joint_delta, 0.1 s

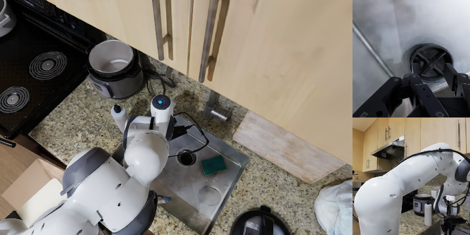R joints -25 55 33 -103 -44 149 -30, 632 106 79, 6 8 -99, -91 41 -2, 40. Camera 328 -242 1135, 34 29 -89, 65 -76 0

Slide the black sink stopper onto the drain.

R495509518507511482468499
